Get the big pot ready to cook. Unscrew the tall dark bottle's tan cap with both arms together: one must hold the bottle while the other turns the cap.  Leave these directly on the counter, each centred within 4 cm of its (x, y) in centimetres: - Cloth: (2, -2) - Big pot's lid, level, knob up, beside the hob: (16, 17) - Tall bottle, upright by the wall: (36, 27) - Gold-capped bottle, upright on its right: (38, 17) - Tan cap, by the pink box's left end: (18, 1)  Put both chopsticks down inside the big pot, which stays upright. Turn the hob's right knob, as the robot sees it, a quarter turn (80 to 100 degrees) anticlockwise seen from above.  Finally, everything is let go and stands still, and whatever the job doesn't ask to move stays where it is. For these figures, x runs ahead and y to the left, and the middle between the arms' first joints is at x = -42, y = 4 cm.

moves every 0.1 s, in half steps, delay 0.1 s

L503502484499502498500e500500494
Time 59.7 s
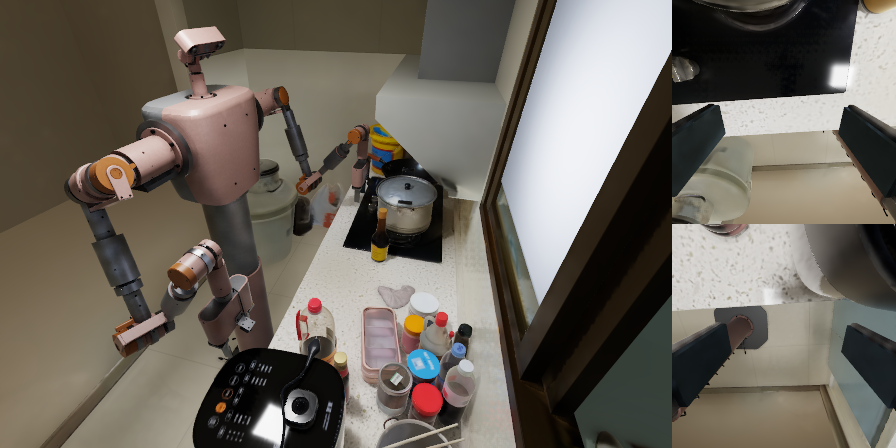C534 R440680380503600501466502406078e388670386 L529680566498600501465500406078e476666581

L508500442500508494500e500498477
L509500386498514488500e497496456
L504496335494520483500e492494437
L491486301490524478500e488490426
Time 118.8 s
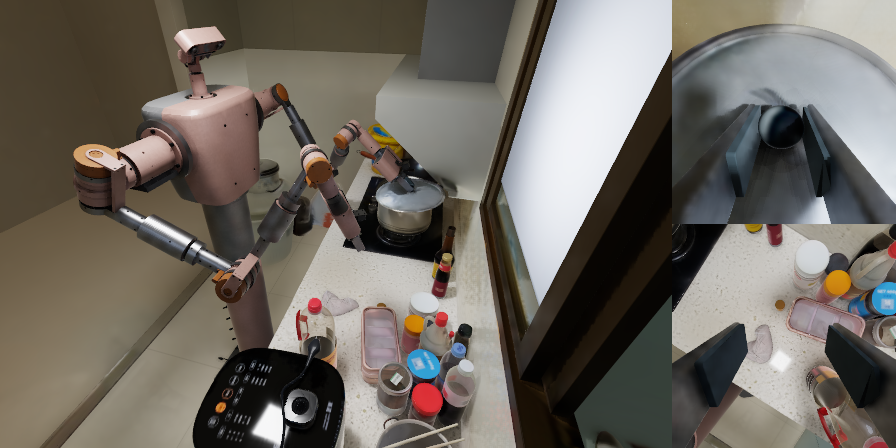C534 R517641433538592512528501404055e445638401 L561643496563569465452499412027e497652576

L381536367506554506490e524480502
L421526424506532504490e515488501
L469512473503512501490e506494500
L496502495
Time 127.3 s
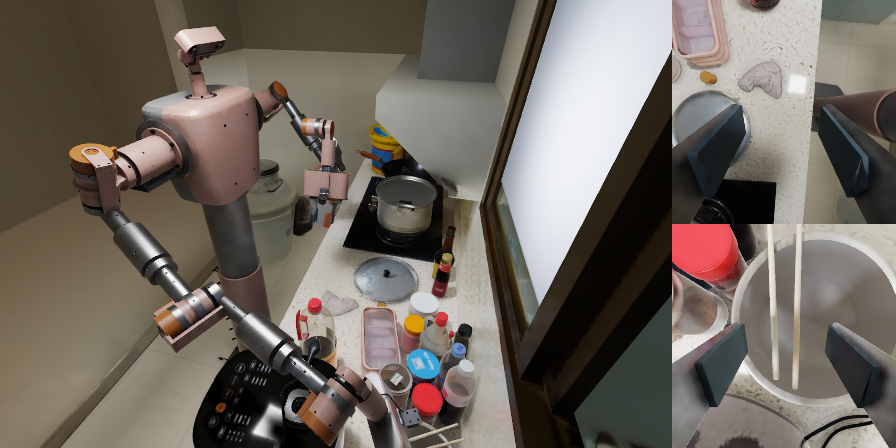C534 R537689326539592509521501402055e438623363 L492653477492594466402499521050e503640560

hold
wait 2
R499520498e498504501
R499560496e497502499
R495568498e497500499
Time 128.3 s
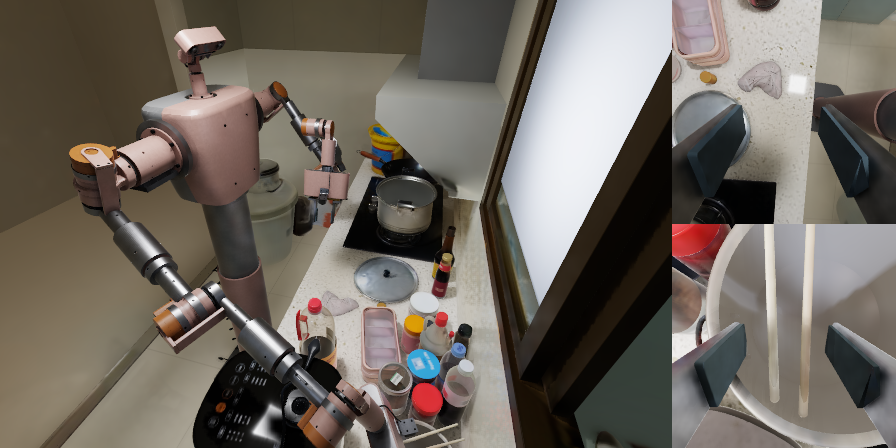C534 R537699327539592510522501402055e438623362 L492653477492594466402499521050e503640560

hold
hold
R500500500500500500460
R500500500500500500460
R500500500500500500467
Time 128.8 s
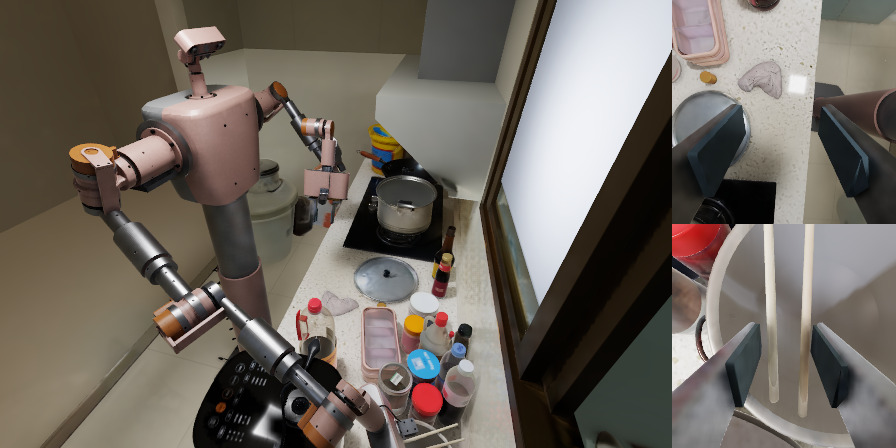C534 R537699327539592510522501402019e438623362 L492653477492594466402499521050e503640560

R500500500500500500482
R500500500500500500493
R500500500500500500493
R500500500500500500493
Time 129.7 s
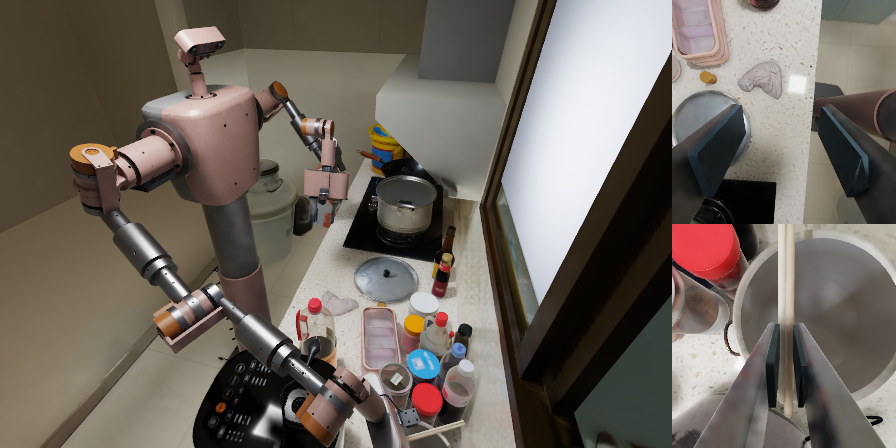C534 R536684327539591510521501402008e437625363 L492653477492594466402499521050e503640560

R481408535
R479410542
R478410544
R480412544
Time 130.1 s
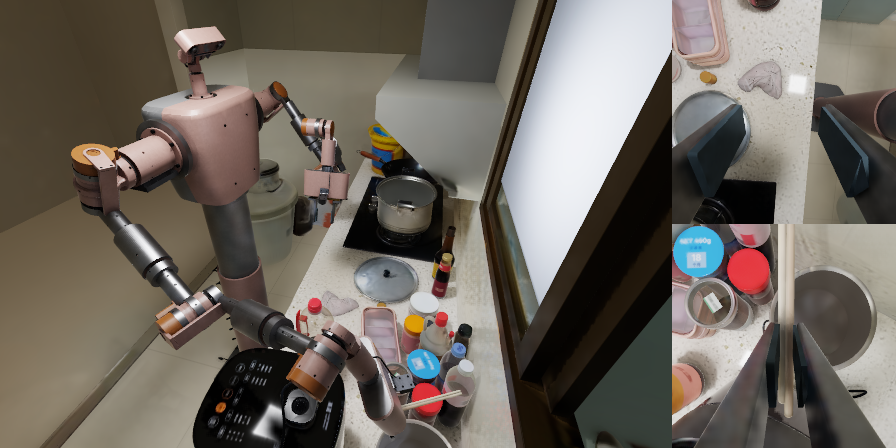C534 R531664335539592509521501402008e437628365 L492653477492594466402499521050e503640560

R479412542
R483428534
R486444526e514496516
R494470513e509498514
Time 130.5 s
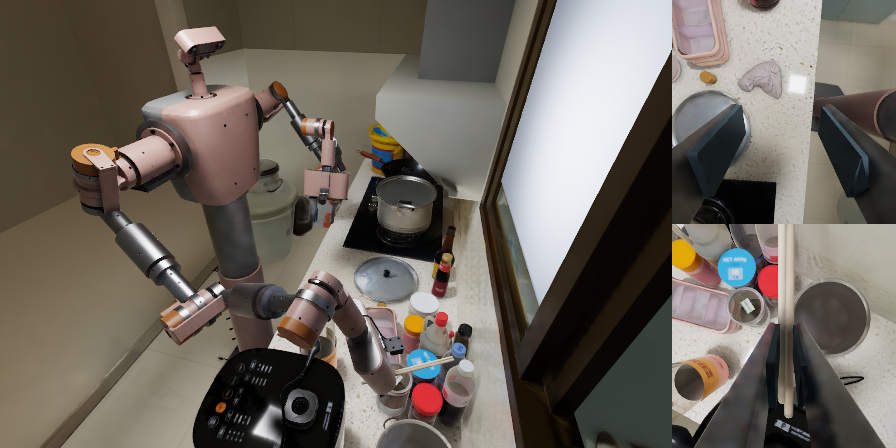C534 R527650343539592509521501402008e438628368 L492653477492594466402499521050e503640560

R499492504
hold
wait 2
R500506523500494500493e499510509
R498524588498476501493e496532531
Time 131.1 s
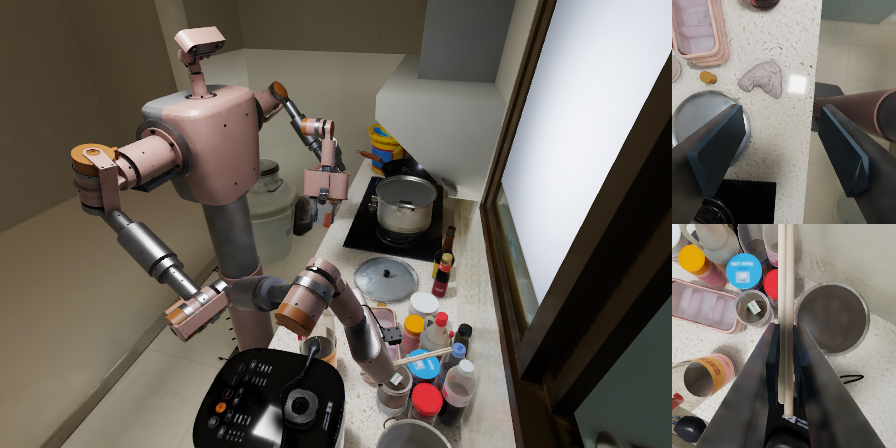C534 R527649344539591509522501402008e439630371 L492653477492594466402499521050e503640560

R487546673497452503493e490560559
R463562748497432503493e482580585
R429566794499416503493e470592605
R389560815503408501493e458590613
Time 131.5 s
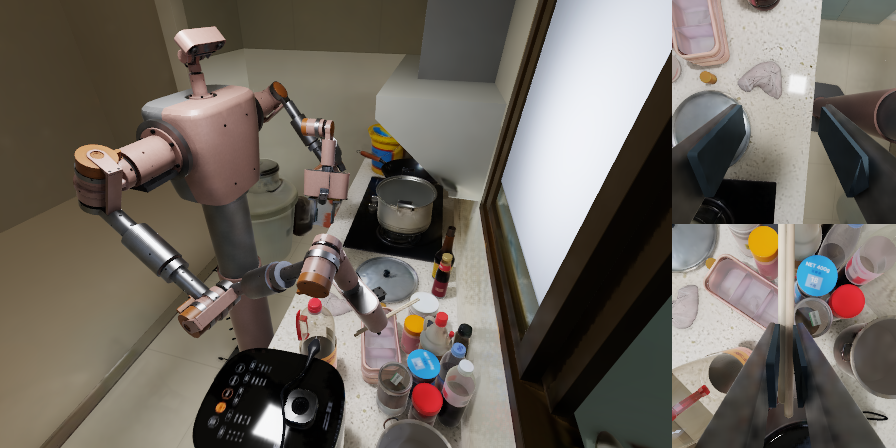C534 R516661399528592527571500429008e435644386 L492653477492594466402499521050e503640560

R427532684504448501493e472552568
R411522671506448500493e469544567
R371516707508430497493e458552583
R364510699509434497493e456546584
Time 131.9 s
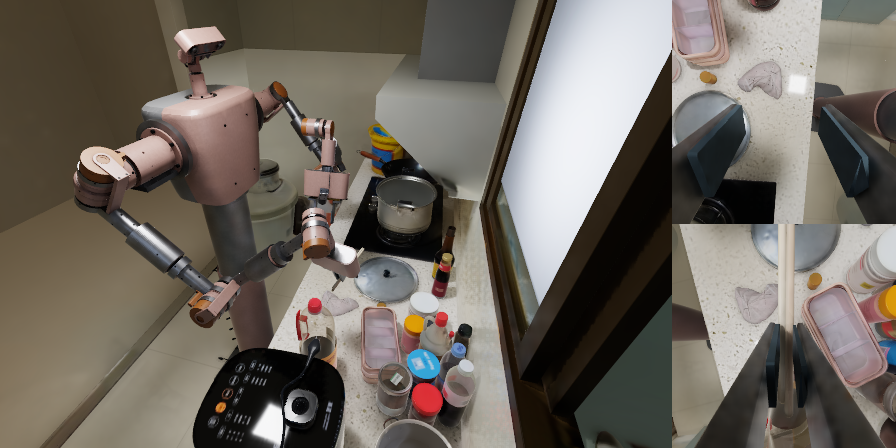C534 R497665436514591539593501463008e429654400 L492653477492594466402500521050e503640560

R411502618507460495493e470528551
R465500543501484497493e488510519
R493500509
hold
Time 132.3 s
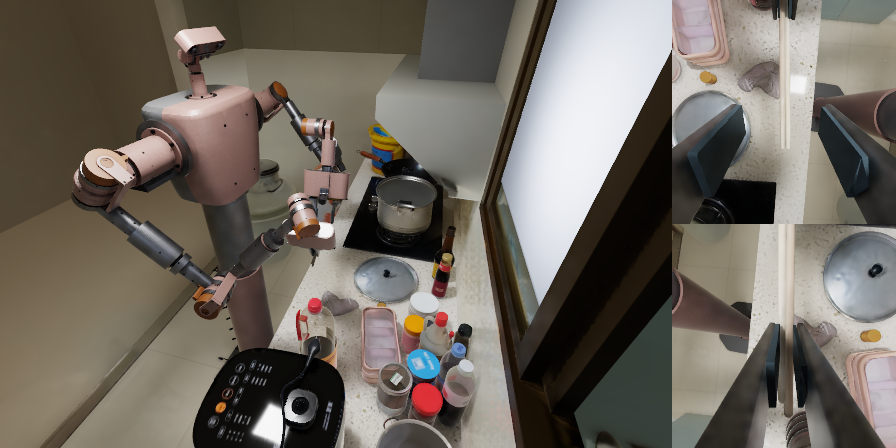C534 R486666452508589544598501480008e424659409 L492653477492594466402499521050e502642561

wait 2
L498528488e492512503
L493584469e477534513
L490598467e472538517
L493554488e486520507
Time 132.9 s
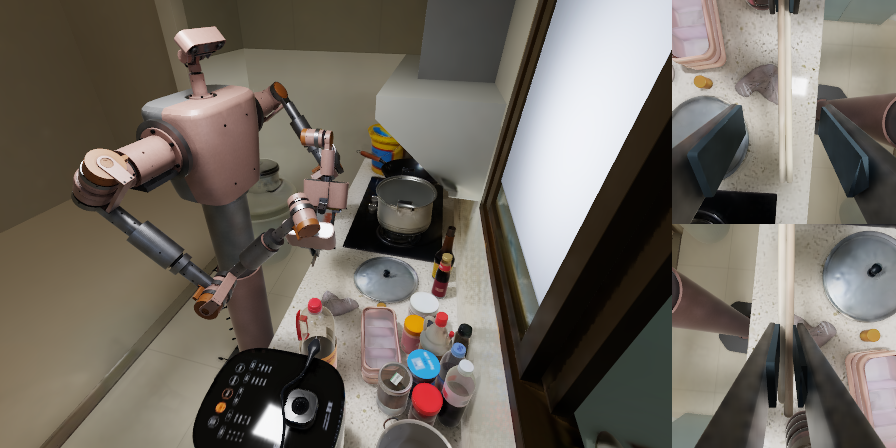C534 R486666451508589544598501480008e424659409 L490666472492594467402499521050e500644562

L497514499
hold
hold
hold
L500500500500500500460
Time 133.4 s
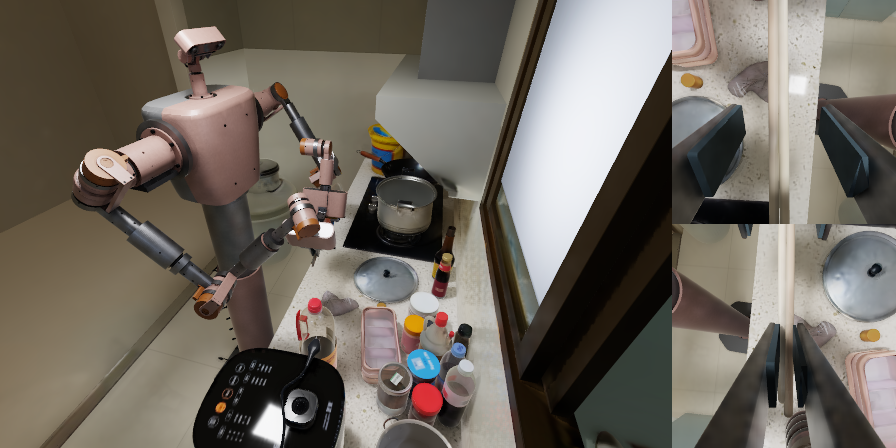C534 R486666451508589544598501480008e424659409 L490667472492594467402499521050e499646563

L500500500500500500460
L500500500500500500470
L500500500500500500485
L500500500500500500492
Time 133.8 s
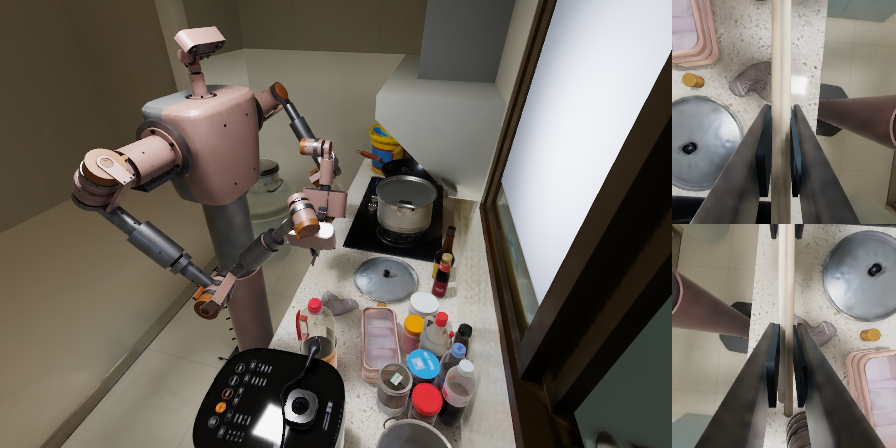C534 R486666451508589544598501480008e424659409 L490667472492594467402499521009e499646563

L500500500500500500492
L500500500500500500492
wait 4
R500500500500500500529
R500500500500500500529
R500500500501502502514
hold
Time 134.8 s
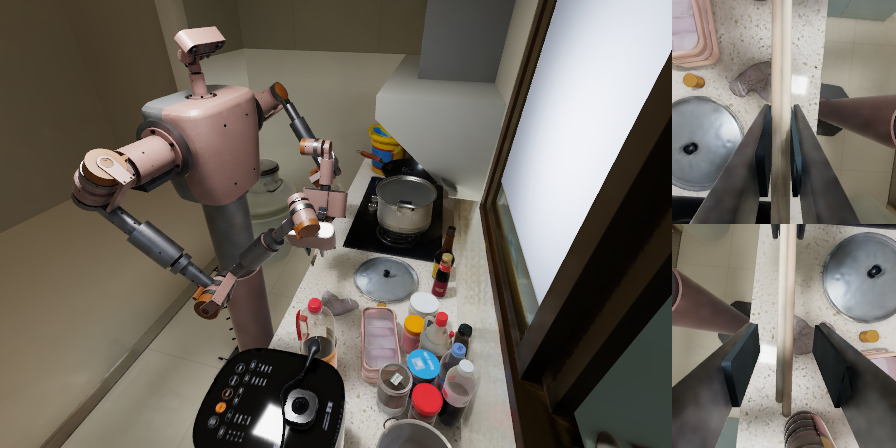C534 R486666451508589544598500481037e425659409 L490667472493594467402500521009e499646563

hold
hold
R498484494
R498466488
R495450470
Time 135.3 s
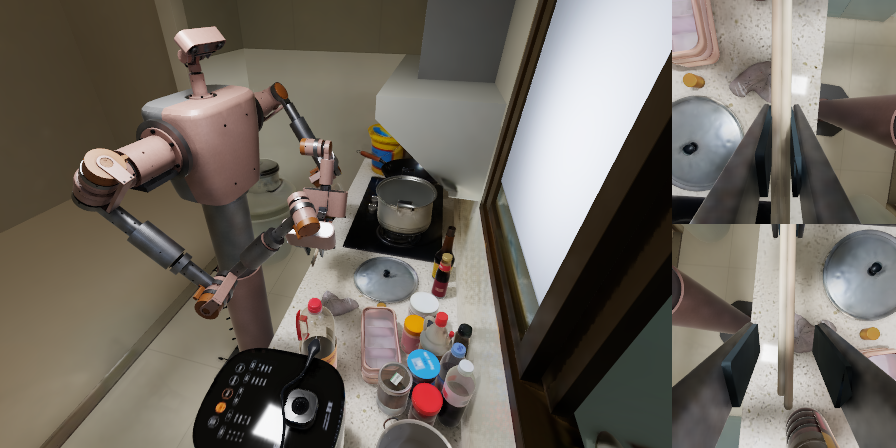C534 R485661449508590544598501480037e427656406 L490667472493594467402500521009e499646563

R493442451e527474452
R491444441e526472442
R491448435
R492458448
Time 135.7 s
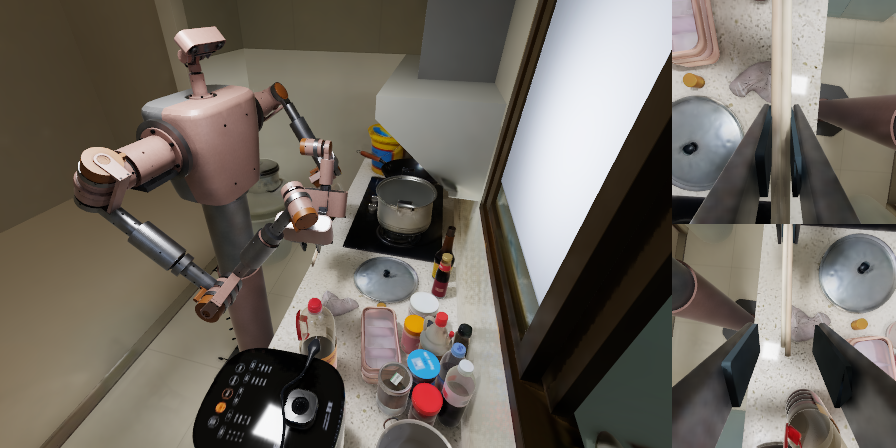C534 R483651439508589544598501481037e431652400 L490667472493594467402500521009e499646563

R494468462
R497482480
R500494494e501496485
Re498498488
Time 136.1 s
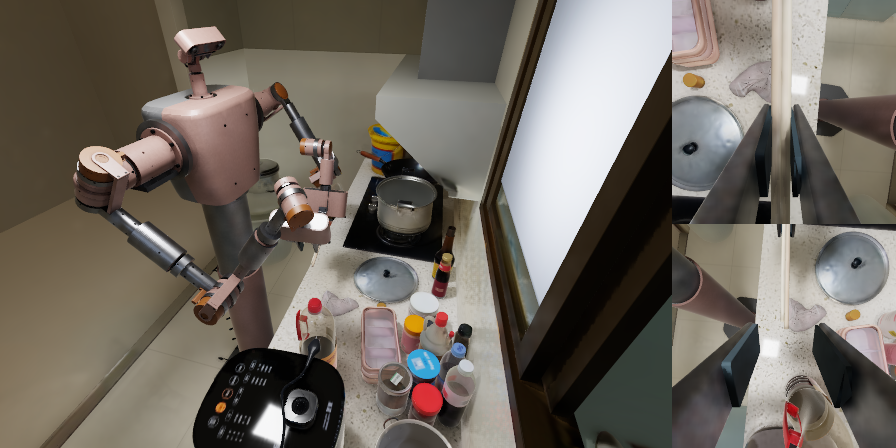C534 R482647434508589544598501481037e433650397 L490667472493594467402500521009e499646563

hold
hold
hold
L511498500500496500492e500500500
L539486501496488499492e497504503
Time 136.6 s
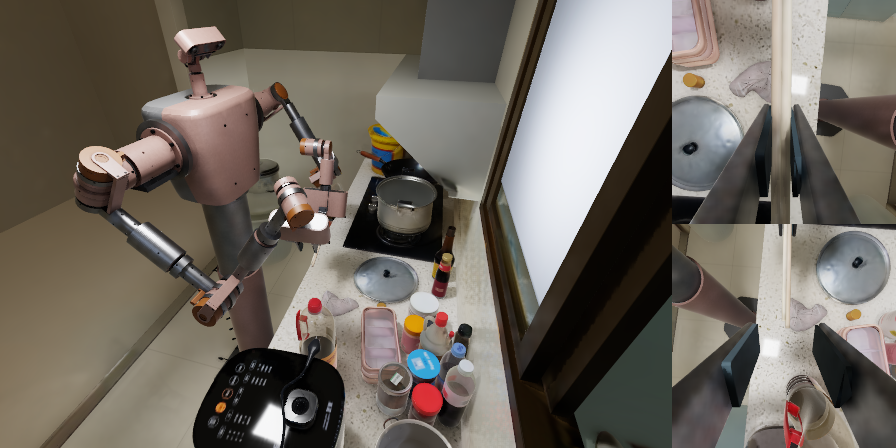C534 R482647434508589544598501481037e433649396 L491667472493594466402499520009e499647563

L576470509490476497492e493510509
L610460522487462494492e490516514
L637454542485450493492e487520517
L658454570485440493492e482522521
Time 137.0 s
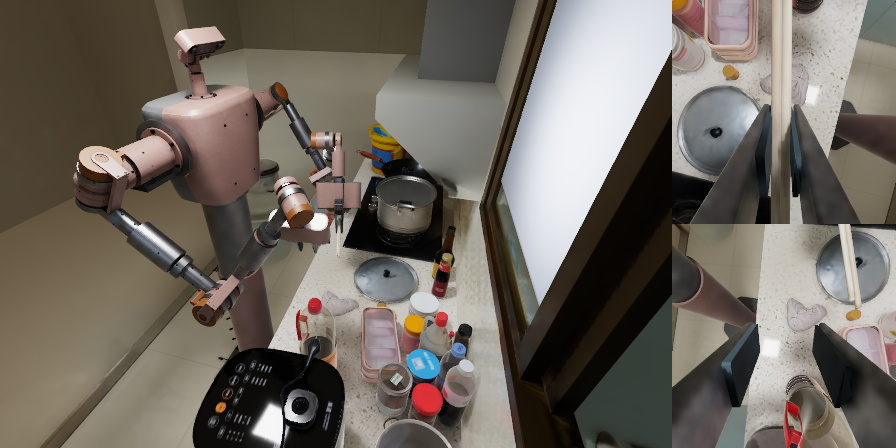C534 R482647434508589544598501481037e433649396 L512659476506591458400504494009e497649566

L668458605485432495492e481524524
L667468637487426498492e479524525
L653480668489422500492e477526523
L629492689494422500492e474524522
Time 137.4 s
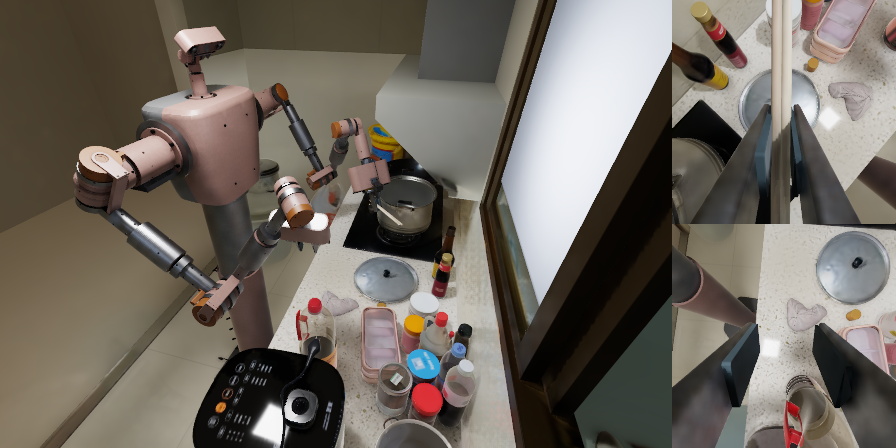C534 R482647434508589544598501481037e433649396 L547652503531586460417504444009e493654570

L601504702494424502492e474524522
L569512701496428506492e475522520
L540518686498436507492e478518516
L518518655499446504492e480516514
